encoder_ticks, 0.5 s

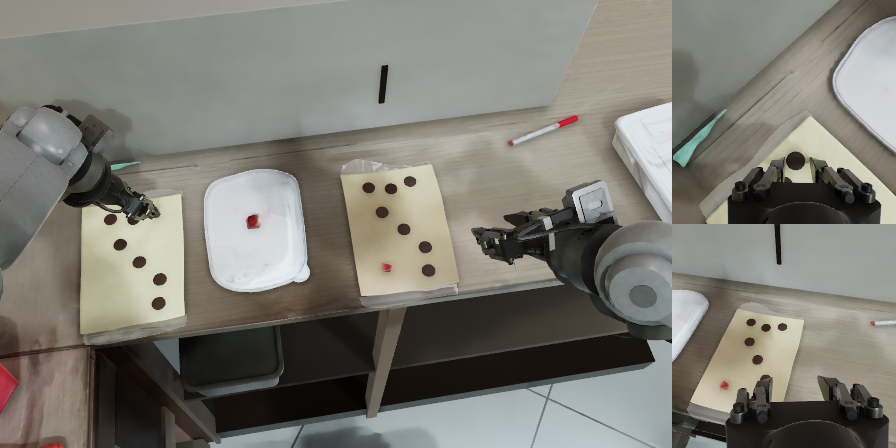R joints 53 8 -89 126 119 -36 39, 497 -255 154, 62 17 -77, 26 -97 0, 53. L joints -43 -70 129 -49 -103 24 39, 685 255 15, 24 -23 -94, -71 -71 0, 30. Camera 118 27 916, 48 -8 -88, -16 -99 0
2652,2144,1037,3482,3401,1639,2492,53,1562,1248,3518,1496,879,2326,2492,30

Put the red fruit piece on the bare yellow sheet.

2652,2144,1037,3482,3401,1639,2492,53,1532,1249,3517,1468,871,2341,2482,31
